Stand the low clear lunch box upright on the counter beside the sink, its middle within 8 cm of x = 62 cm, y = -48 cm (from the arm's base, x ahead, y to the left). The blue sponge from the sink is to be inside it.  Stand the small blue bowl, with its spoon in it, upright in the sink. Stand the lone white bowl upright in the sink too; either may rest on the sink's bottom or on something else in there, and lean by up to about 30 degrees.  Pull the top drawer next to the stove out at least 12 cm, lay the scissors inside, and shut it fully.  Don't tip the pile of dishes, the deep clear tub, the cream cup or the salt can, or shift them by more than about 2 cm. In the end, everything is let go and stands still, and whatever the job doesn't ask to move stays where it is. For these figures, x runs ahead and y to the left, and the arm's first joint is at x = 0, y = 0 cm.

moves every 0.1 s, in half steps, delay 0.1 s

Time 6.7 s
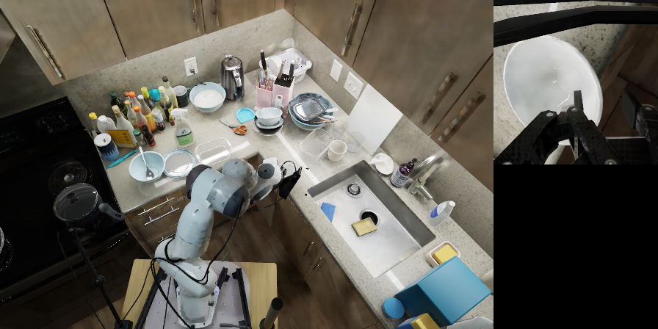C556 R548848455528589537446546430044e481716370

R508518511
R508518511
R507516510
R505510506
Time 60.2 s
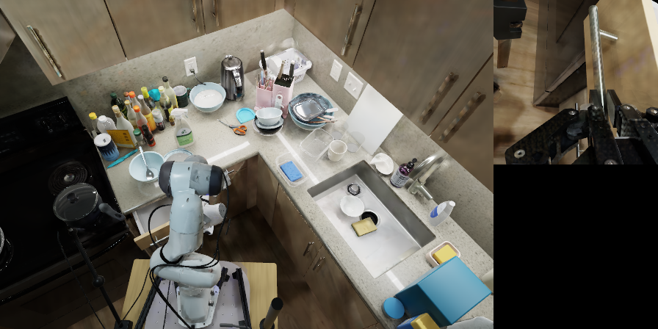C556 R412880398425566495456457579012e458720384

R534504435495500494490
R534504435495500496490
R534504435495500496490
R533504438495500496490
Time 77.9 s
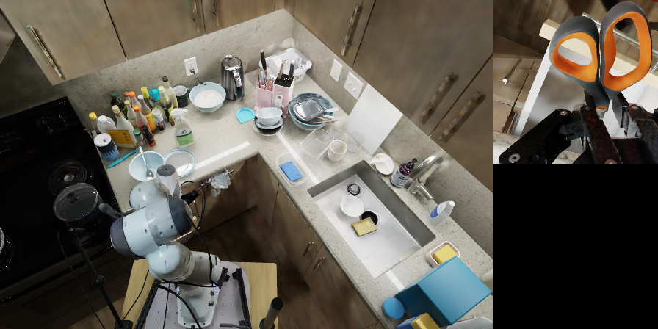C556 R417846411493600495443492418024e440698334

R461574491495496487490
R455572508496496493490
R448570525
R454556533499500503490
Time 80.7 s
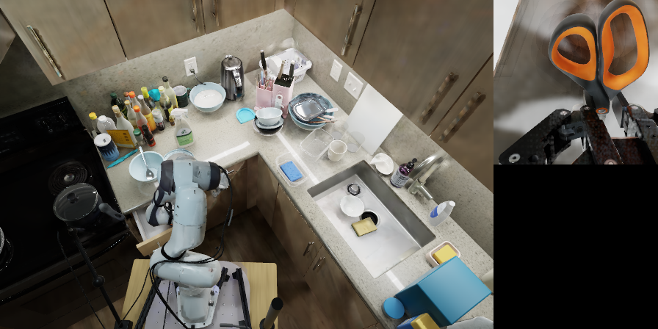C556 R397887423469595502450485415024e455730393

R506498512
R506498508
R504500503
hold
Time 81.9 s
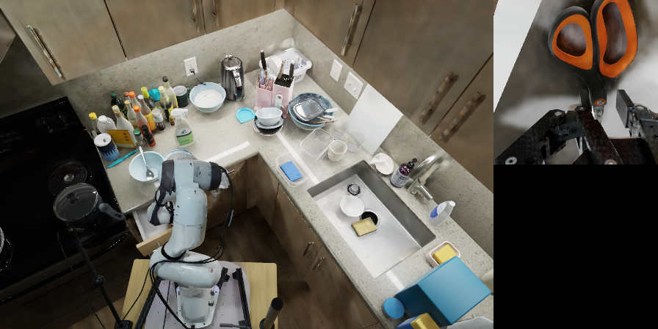C556 R398887425469595503450486414036e456729392

R512406489487510496468
R520386478477518491468
R526380468468526487469
R529386460465530485480
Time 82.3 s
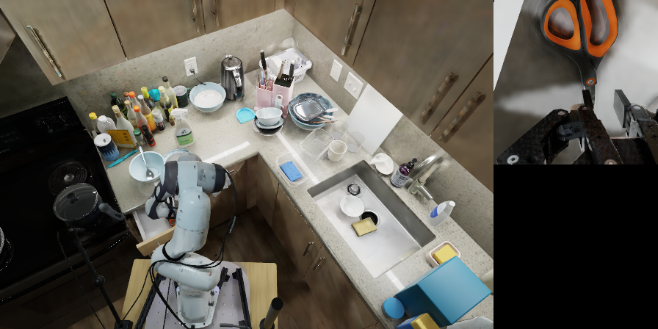C556 R397877425468595497446479419023e459723386

R537402442461532482490
R544414429461534482500
R559442419467528484500
R571466416474524484500e480448418
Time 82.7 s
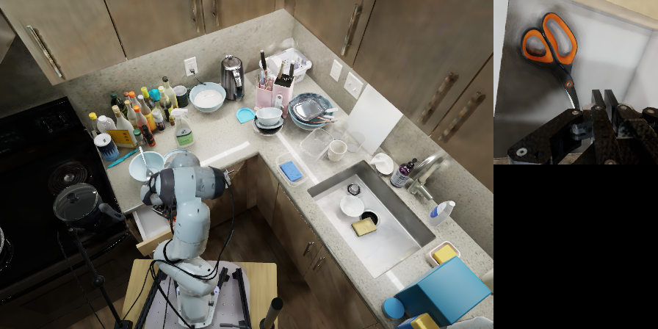C556 R400863419473594482433468434007e460712373

R578484412479520486500
R579494409482518487500
R578498412485516488500
R577498415486512487500
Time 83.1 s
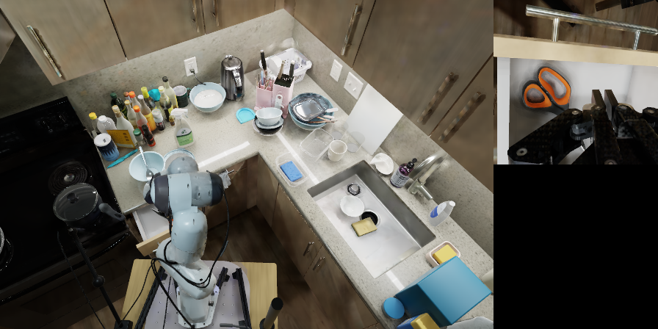C556 R410861408476593472424464446007e459706364

R576498417487510489500
R579498418487510489500
R579498418489510488500
R580506420488510486500
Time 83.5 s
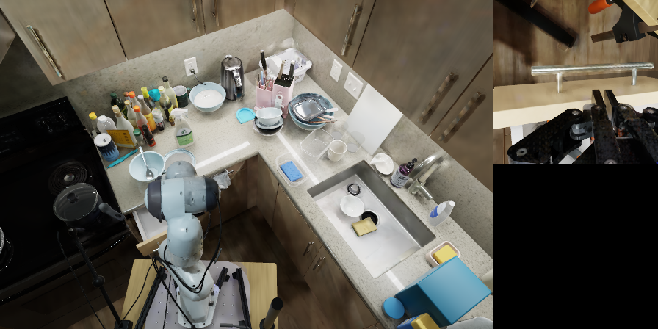C556 R418861398477591467419463454007e457704358

R581514422486510487500
R575520427487510489500
R553544454489508492500
R530568480493506495500
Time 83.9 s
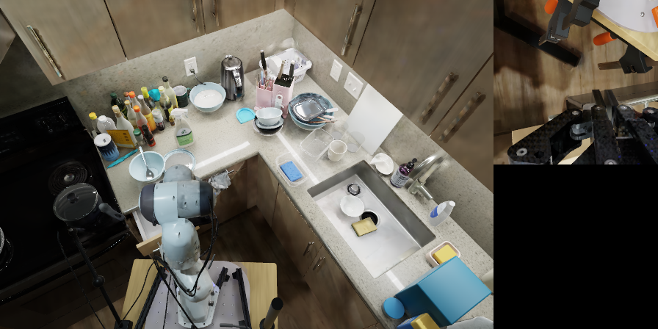C556 R429863387481590461415465461007e454702354

R504578498496506500500
R471586509497508508500
R460588519498506510500
R465572519499504507500
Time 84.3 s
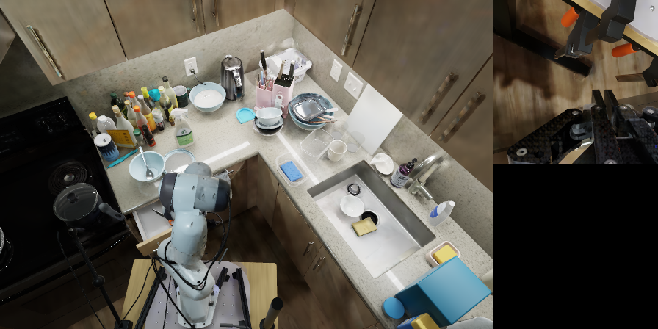C556 R436872384485590458413468463007e466708365

R472558515501504506500
R481542507
R488534504
R493530504
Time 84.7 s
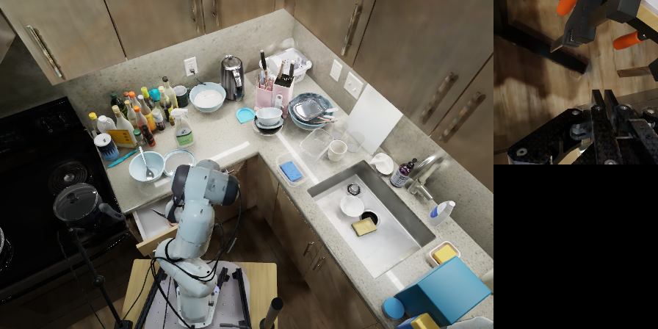C556 R433880385482589458413466465007e471716375

R492528506
R482520521
R474514536
R468508546
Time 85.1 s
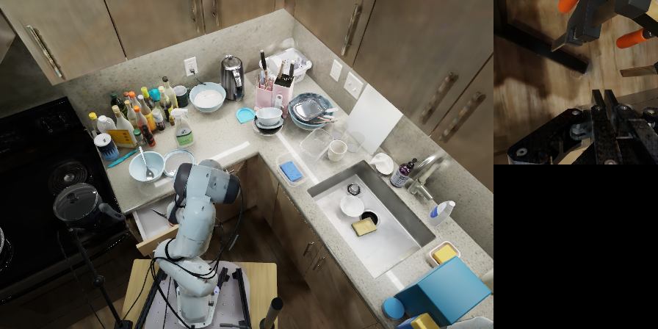C556 R433883386482589458413466465007e472718378

R465504550
R461500554507504510500
R454498558513508516500
R443498577522514525500
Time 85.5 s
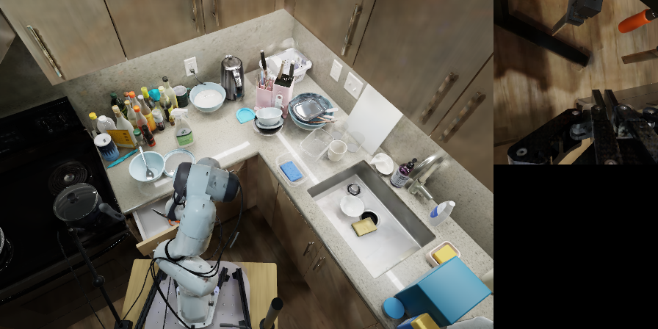C556 R430883392482590460413467464007e472720379

R433496596529518534500
R440498588528516533500
R436500594526520536500
R434504598523524540500
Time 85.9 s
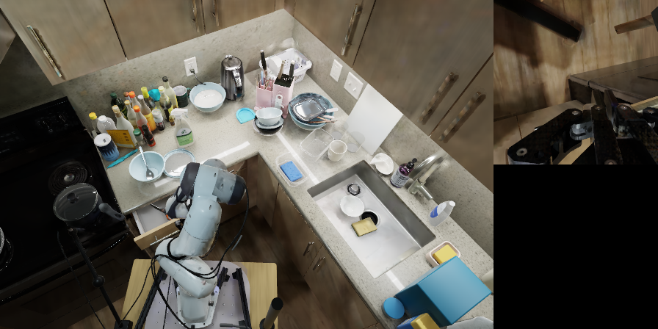C556 R424883401471591470414461466007e477723380

R441504585519520535500
R436504594519524540500
R433506601520526543500
R441504590518524538500
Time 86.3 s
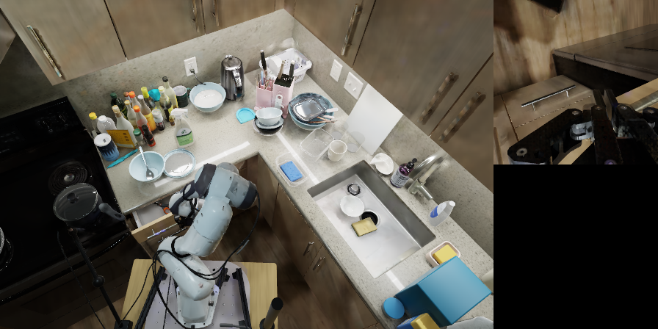C556 R419884409458588478417453471007e486729381

R438506598522526538500
R435506604524528537500
R440502597524526533500
R437502603526528532500
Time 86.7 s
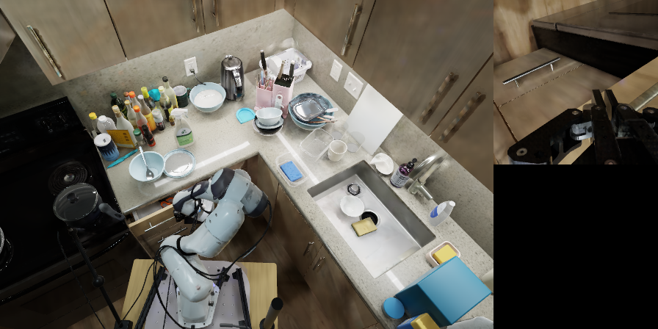C556 R412886420442581491422442476007e499742382

R435500609530530532500
R442498600528528528500
R444498597526526525500
R450496589523522522500
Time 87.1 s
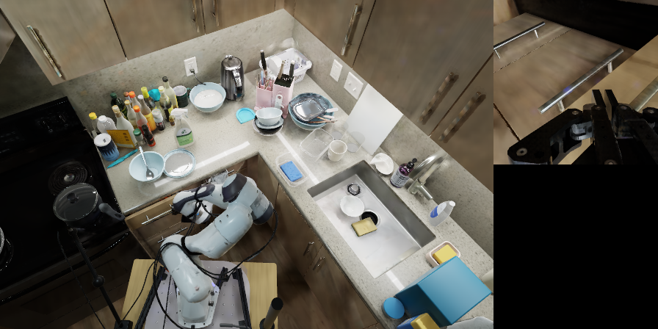C556 R406887430434575504426436478007e505755383

R459494578518518518500
R465490570516514514500
R471486565515510510500
R474486559513508507500
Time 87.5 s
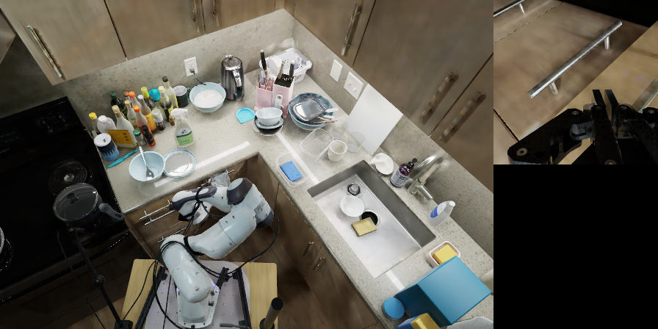C556 R401888439429569514430431480007e508767384

R479484550512506505500
R481486546511506503500
R483486545510504502500
R481486546509504500500
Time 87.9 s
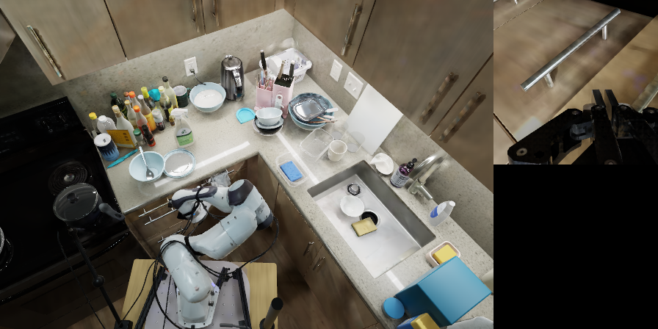C556 R399888442427567516431430481007e508770384

R482486548509504500500
R480486549509504500500
R484486542507504501500
R486484539507504501500
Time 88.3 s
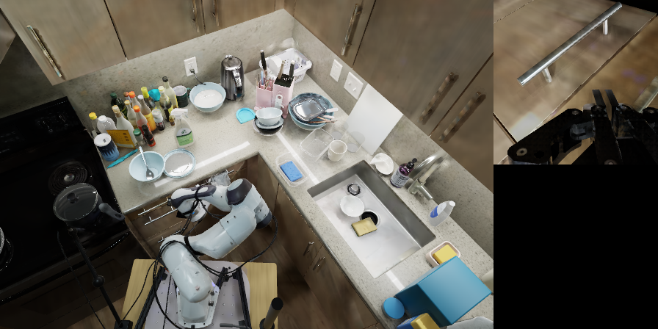C556 R398889444427567517431430479007e507771385

R486484539507506501500
R486484539507506501500
R486484539507506501500
R486484539507506501500
R486484539507506501500
R486484539507506501500
R486484539507506501500
R500482513507506501500
R516478487507506501500
R517478484507506501500
R525472458508498498519
R530468432508490494519
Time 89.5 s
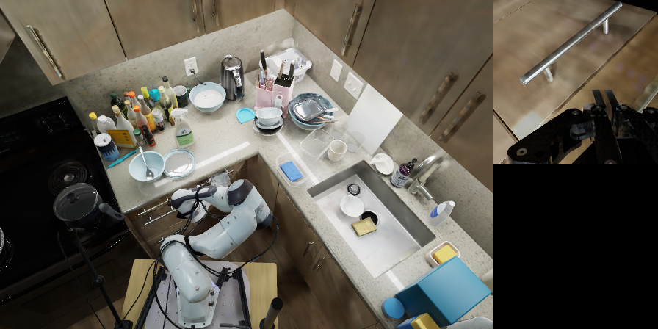C556 R399888443427566518431430480009e508770384

R531466430509488491516
R520460435509478479506
R508458446512468471500
R496454454514460461500
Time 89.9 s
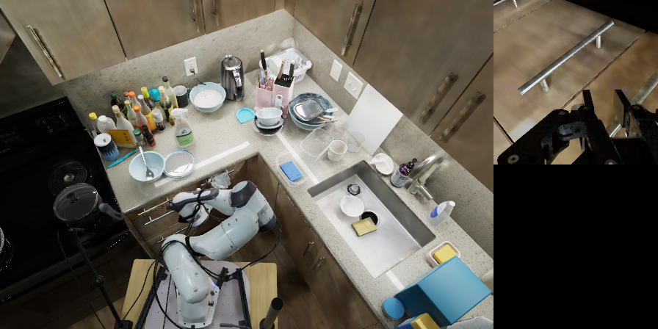C556 R400885436427567516431432475027e509766381

R489452461515454456500
R487450462514450454500
R489450463513450452500
R496450462512452453500
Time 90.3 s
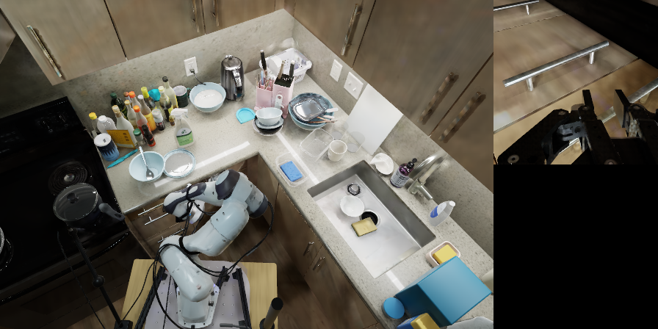C556 R396880431436576507430445455027e497749386

R498450462512454453500
R501450463512456453500
R501450463513458455500
R502450465514458454500
